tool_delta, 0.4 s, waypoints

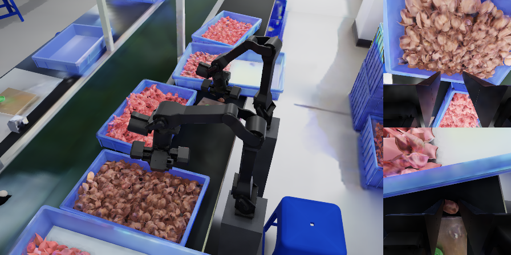R 143 953 1241, 18 92 35, 90 -1 -43, 28. L -116 821 691, -15 99 5, -99 -15 5, 43. Camera 968, -1 68 73, 100 1 0

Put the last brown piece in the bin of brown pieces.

R501526501495500510499 L500500500500500500499
